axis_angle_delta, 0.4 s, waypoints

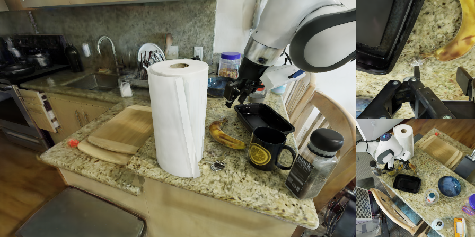R 563 120 120, 33 -3 -94, 11 99 0, 53. Camera 248 589 388, 69 -50 -52, -60 -80 -3

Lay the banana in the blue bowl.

position: -1.3 6.6 -4.7; rotation: -0.13 0.28 -0.95 3.5; gripper: 5.3
